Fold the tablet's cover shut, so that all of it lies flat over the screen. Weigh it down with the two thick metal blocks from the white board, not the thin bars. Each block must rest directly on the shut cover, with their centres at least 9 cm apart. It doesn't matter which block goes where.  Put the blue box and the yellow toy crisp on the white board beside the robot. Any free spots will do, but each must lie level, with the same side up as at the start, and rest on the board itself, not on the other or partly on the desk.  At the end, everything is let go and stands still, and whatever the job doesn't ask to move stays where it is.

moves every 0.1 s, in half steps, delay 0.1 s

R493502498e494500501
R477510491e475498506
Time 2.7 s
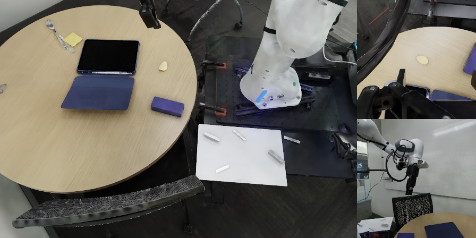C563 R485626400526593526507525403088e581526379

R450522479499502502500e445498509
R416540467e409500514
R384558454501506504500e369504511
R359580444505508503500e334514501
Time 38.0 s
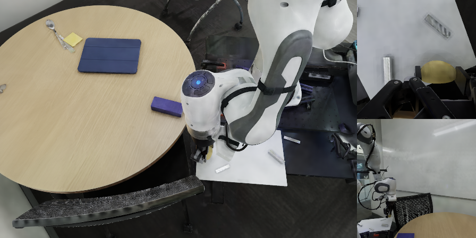C563 R523692316515598491452499412050e559530360

R510538491
R508536490
R503534489
R504534491
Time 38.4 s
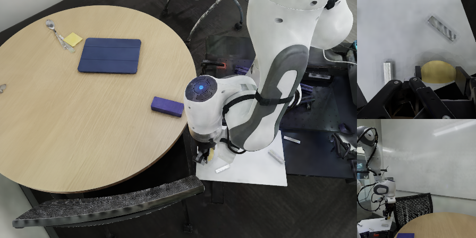C563 R524696316515599492451500413050e556532356

R502532491
R502526493
R501520494
R501516496
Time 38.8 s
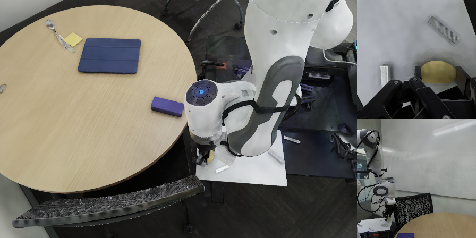C563 R525698316515599492452500413050e555534353

R501512496
R501510496
R501510496
R501510496
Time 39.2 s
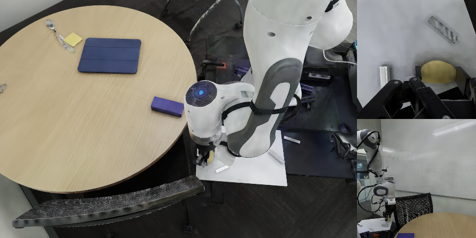C563 R525699316515598492452500413050e554534352

R500508498
R500506498
hold
hold
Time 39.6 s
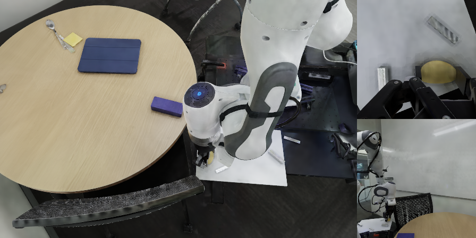C563 R525700315516598491451500413050e552535351

hold
hold
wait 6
R500496502500500502530
R500496502500500502530
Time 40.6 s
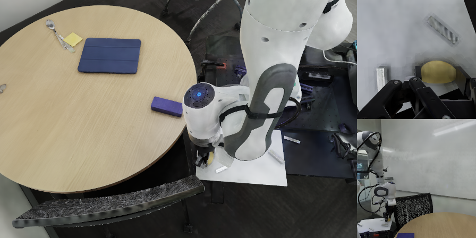C563 R524700315516598491451500413050e552535351

R502492501500500500530
R504490501502500500523
R503462503502500500514
R504434507502500500505
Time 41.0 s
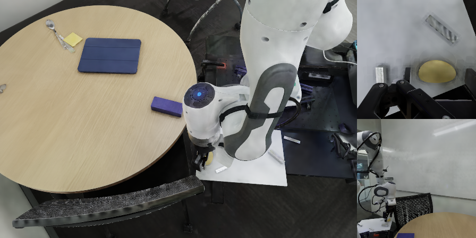C563 R524700315515598491451500413081e554534353

R510420531500500492473
R517416553499500486474
R518438576499500480467
R518462584501500479476
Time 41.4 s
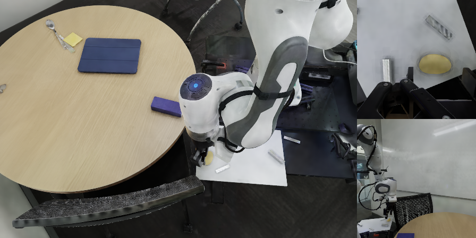C563 R523691318519598491452501412059e558531361

R517482580502498481486
R514494558501496485495
R512500549502496489500
R510500541502496491500
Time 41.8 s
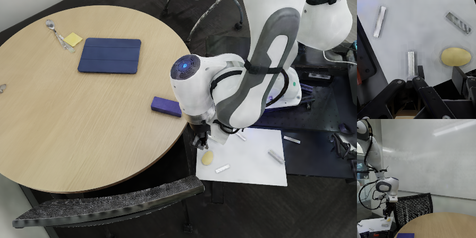C563 R525689327525596490451504413044e560528367

R509500539502496491500
R507500537502496491500
R507500535501496494500
R504500534501496494500
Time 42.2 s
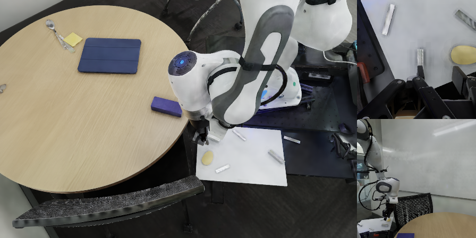C563 R525690330527596490451505413044e560528368

R506500534501496494500
R506498534501496494500
R507498527501496494500
R505496521503496495500
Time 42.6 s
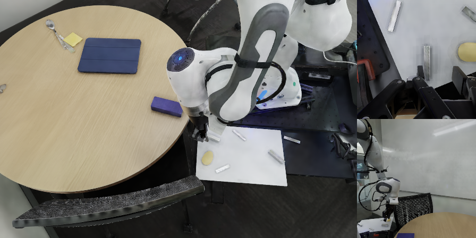C563 R525690334529595490452505413044e559528368

R506496515
R505496513
R505496513
R505496513
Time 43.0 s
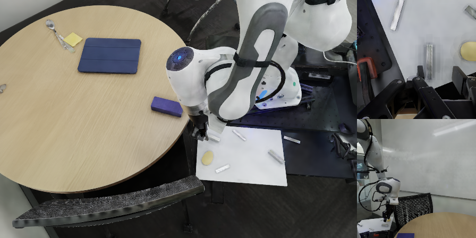C563 R525690334529595491453506412044e559528369

R505496511
R501496506
R502496501
R502496500
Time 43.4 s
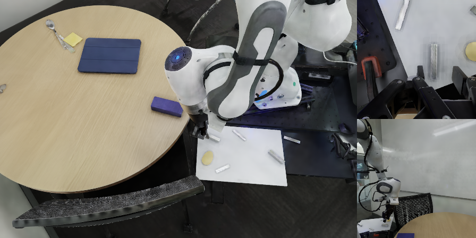C563 R526690336531595492454507412044e559528369

hold
hold
hold
hold
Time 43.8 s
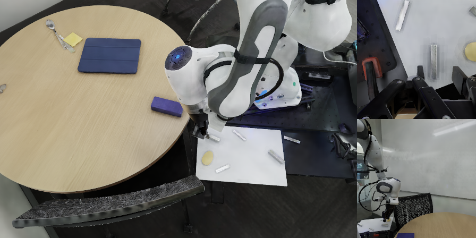C563 R526690336531595492453507412044e559528369

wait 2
R505520497500498500500
R511540493498494500500
R514554490498494500500
R514564490500494500500
R511562493502494501500
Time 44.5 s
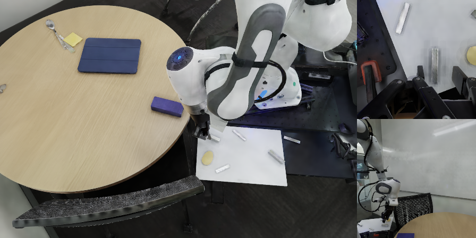C563 R528692335532594490454506411044e558529367

R504556493502494501500
R498544490503496503492
R491534490501498504492
R491526488501498504486
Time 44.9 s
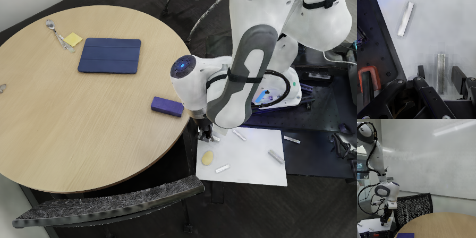C563 R530697336532594492455508411036e554531361

R491522488499498504492
R491520490499498504486
R492518492501498504492
R494516493500498502474
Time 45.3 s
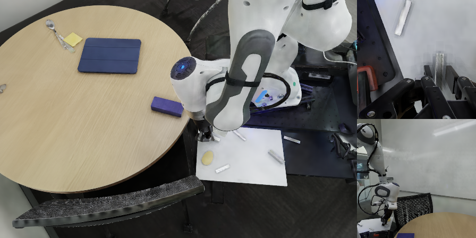C563 R530698335532595492455507411023e553532360

R495512495500498502480
R497506497500500500483
R498500500500500500490
R494490501502500500490
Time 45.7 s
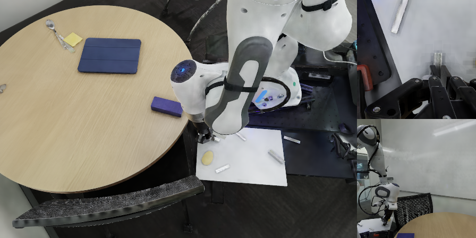C563 R529699334531595492456507410010e552533358

R488480501502500500490
R473446500
R461410499
R471414499
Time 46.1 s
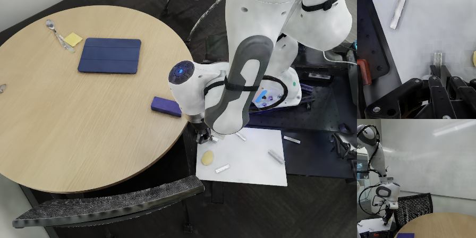C563 R526698334530595494458508410010e552532359

R487428499496504499490
R505450503
R515470511
R518480516
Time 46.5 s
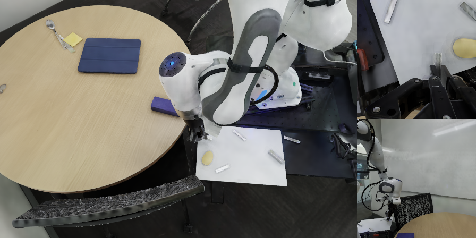C563 R522691332529595492457505410010e557529366

R516482517
R512482514
R506482507
R502486501
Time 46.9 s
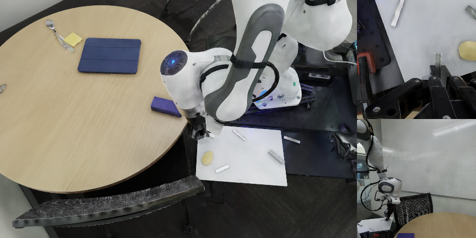C563 R524690334531595493457508410010e558529368

R500492500
hold
R496502501
R496506501
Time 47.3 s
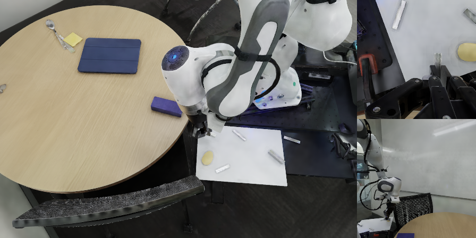C563 R524688334531595492456506410010e560528371

R498506500
R498506500
R498506500
R498506500
R498506500
R498504499
R496504499
R495502497
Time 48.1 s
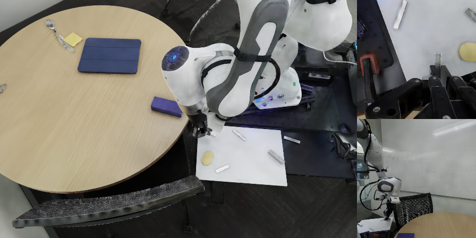C563 R524688334531595492456507410010e560528370

R495500497
R495500497
R497500497
hold
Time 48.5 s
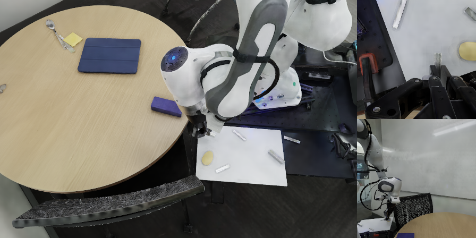C563 R524688334531595492456507410010e560528370

hold
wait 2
R474502511
R448502523
R424504533
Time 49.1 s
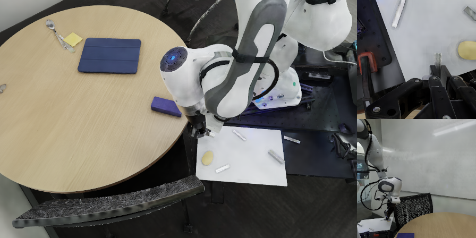C563 R522688334530595492457506410010e558529370

R411504542
R410506546
R410506546
R414506546
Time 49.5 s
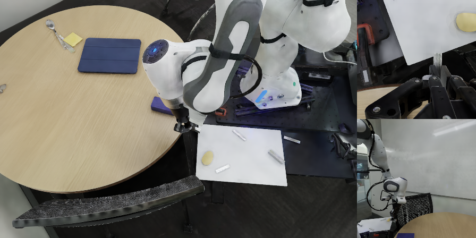C563 R509688340529595491456505410010e553530368

R414506546
R417506547
R417506549
R418506551
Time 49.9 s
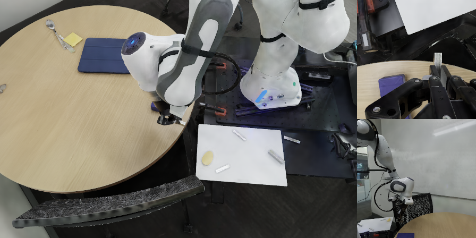C563 R497689346529595491456505410010e547532367

R416506551501500496490
R416506553
R417506555
R419506557
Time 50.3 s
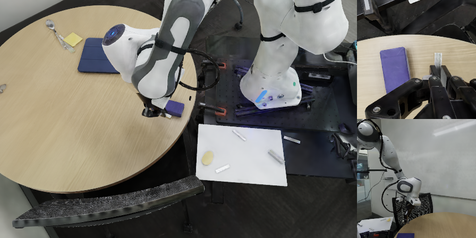C563 R485689353529595491455505411010e541535366

R420506559
R422506558
R422506560
R422506562
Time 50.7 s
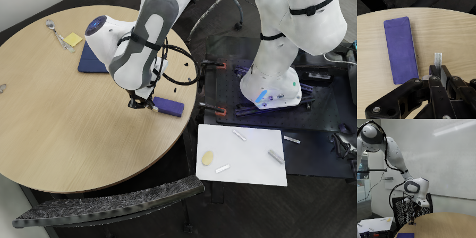C563 R472690362530595491455505411010e533540365

R422506562
R423506564501500498490
R425506565
R426504567
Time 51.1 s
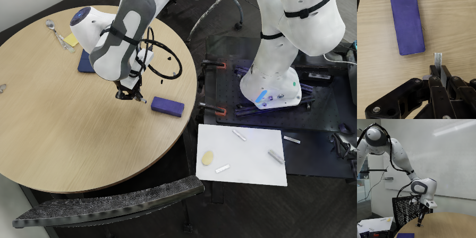C563 R462691370529595491455505411010e527543366

R428504567
R428504567
R428504567
R428506569
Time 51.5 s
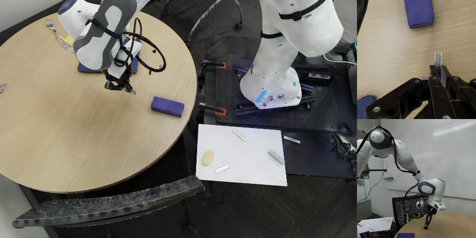C563 R451691381529595490454505411010e519549368

R429506571
R431506572
R432506574
R434506574
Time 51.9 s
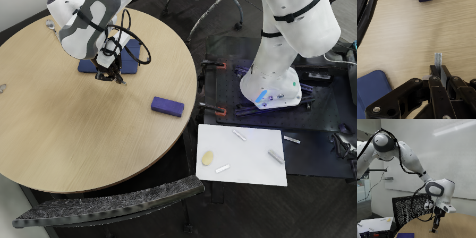C563 R442692390529595490454505411010e514554371

R434506576
R434506576
R435506578
R435506580
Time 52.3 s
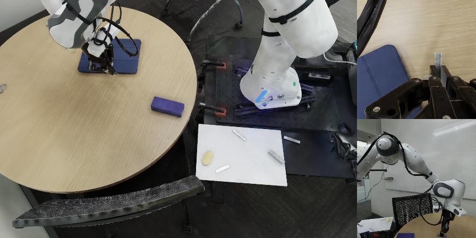C563 R434692401529595490454505411010e508561375

R437506579
R437506579
R437506581501498498490
R439506581
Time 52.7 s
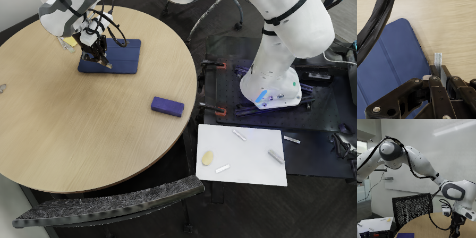C563 R425693414529595490454505411010e502570382

R439506581
R439508581
R439508581
R442520574
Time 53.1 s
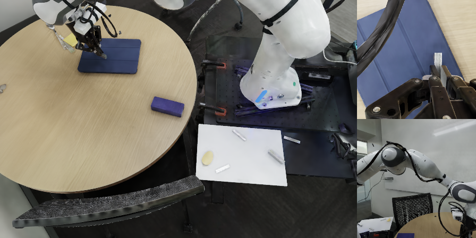C563 R419693425529595489453504412010e499579389

R448528566
R456532548
R464538531
R471540517
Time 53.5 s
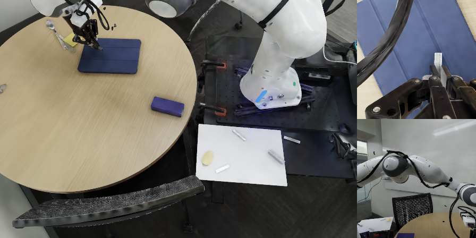C563 R413697437530595489453505412010e496592397

R477536508
R480532503
R484524500
R485520497
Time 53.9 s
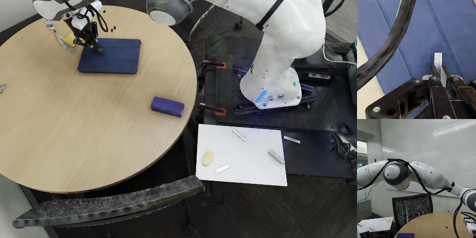C563 R411701438530595490454505411010e496600400

R489518497
R490516494
R492516494
R492510492
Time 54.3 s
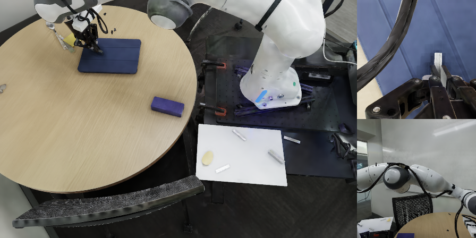C563 R411705439530595490455505411010e496604402

R494506491
R494504491
R494504491
R494504491
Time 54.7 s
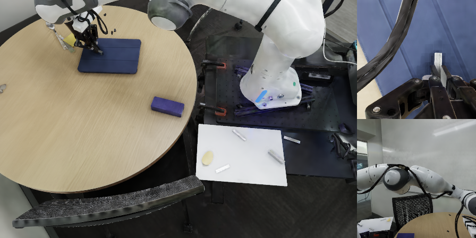C563 R410705439530595490455505411010e496605402

R494504491
R496504493
R497504495
R499504496
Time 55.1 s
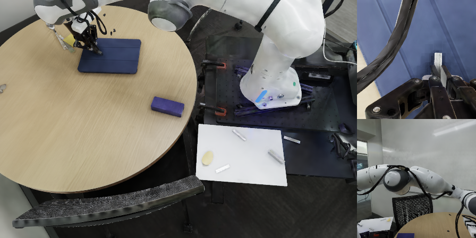C563 R410705439530595490455505411010e496606402

R500504498
hold
hold
hold
